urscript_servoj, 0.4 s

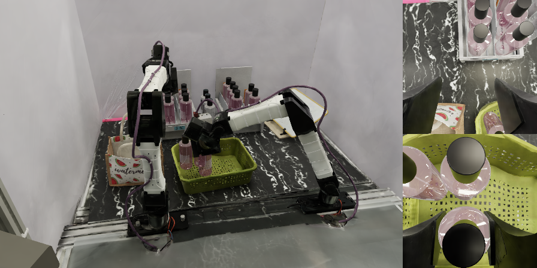R joints 71 119 96 -40 47 53, 249 108 107, 79 5 -61, 10 -99 5, 51. L joints -9 90 94 -38 -8 -5, 435 252 294, 83 0 -56, 0 -100 0, 70. Camera -653 264 776, 83 -14 -54, -16 -99 0
servoj([1.2459, 2.0831, 1.6719, -0.6977, 0.8243, 0.9233]) # right
rq_move(109) # right
servoj([-0.1629, 1.5728, 1.6352, -0.6697, -0.1331, -0.0799]) # left
rq_move(56) # left

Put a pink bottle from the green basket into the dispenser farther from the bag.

servoj([1.2572, 2.0187, 1.9813, -1.0876, 0.8195, 0.9687]) # right
rq_move(226) # right
